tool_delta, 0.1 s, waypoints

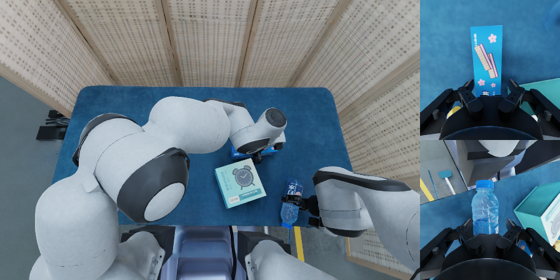R 347 813 30, -39 92 10, -85 -40 33, 85. L 204 823 262, 0 100 -1, 12 -1 -99, 85. Camera 857, 1 93 36, 100 -1 0

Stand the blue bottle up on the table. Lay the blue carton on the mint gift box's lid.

R493491510503501499456 L509495509501501499455
